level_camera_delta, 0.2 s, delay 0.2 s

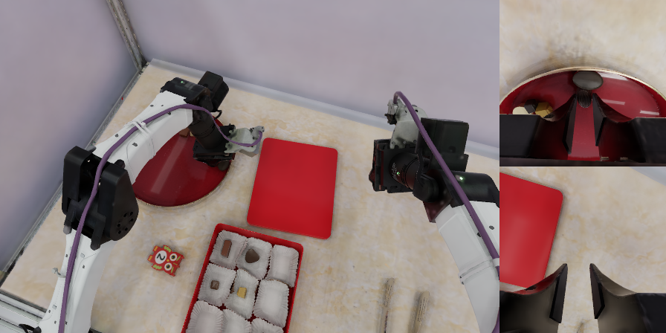R 277 614 301, -5 76 65, 100 0 8, 32. L -91 722 397, 33 94 -7, -18 -1 -98, 22. Camera 750, 0 89 46, 100 0 0

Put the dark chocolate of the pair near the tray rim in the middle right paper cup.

R500500500500500500501 L500501501500500500478
